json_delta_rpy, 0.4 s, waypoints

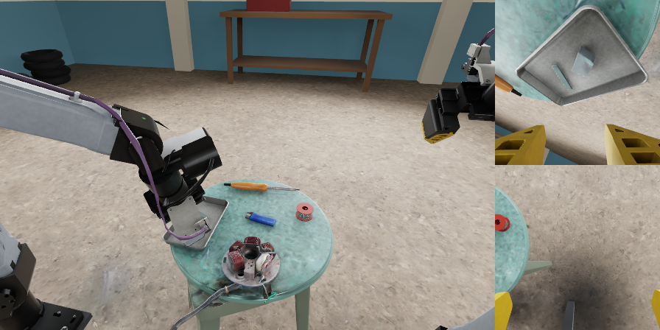R 280 -378 320, 48 0 -88, 1 -100 1, 93. L 243 114 117, 49 7 -87, -62 72 -30, 37. Camera -172 -115 513, 83 18 -53, 21 -98 0

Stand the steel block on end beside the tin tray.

{"left": {"position": {"x": 14.0, "y": -8.7, "z": -38.5}, "rotation": {"roll": 10.8, "pitch": 0.5, "yaw": -18.0}}}
